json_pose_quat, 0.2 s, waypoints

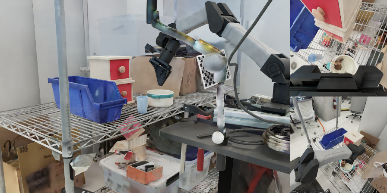R 530 -57 102, 35 38 -86, 47 -86 -19, 42. Camera -223 885 283, 66 -73 -20, -74 -67 0
{"arm": {"position": [0.530, -0.057, 0.102], "rotation": [0.151, -0.939, -0.213, -0.222], "gripper": 0.042}}

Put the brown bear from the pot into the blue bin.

{"arm": {"position": [0.534, -0.052, 0.086], "rotation": [0.156, -0.940, -0.224, -0.205]}}
